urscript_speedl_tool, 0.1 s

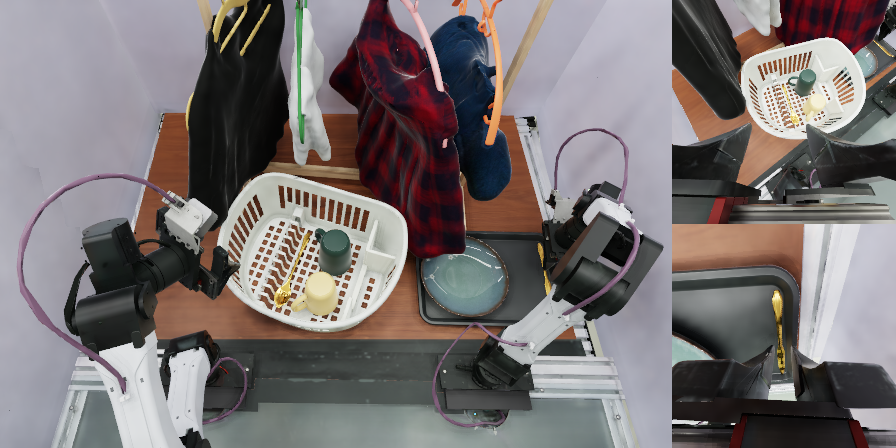R 542 926 403, 6 99 14, 100 -6 -5, 27. L -206 660 308, 51 47 72, 81 0 -58, 86. Camera 965, 1 88 48, 100 -1 0

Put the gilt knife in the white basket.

speedl(in_tool([0.000, 0.000, 0.000, 0.00, 0.00, 0.00]), a=5) # right
rq_move(173) # right
speedl(in_tool([0.000, 0.000, 0.000, 0.00, 0.00, 0.00]), a=5) # left
rq_move(0) # left
